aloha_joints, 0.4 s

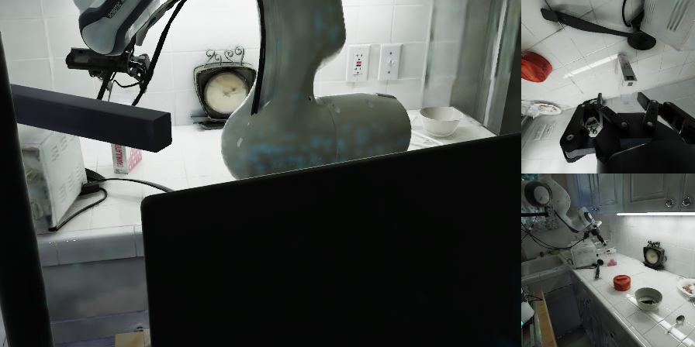R joints 9 26 18 -100 -44 138 76, 689 262 227, 44 -16 -89, 36 93 1, 77. Camera -701 209 648, 89 -17 -43, -19 -98 0
[0.161, 0.451, 0.315, -1.745, -0.760, 2.407, 1.329, 0.92]

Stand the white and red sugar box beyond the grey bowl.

[0.222, 0.581, 0.300, -1.564, -0.774, 2.328, 1.344, 0.93]
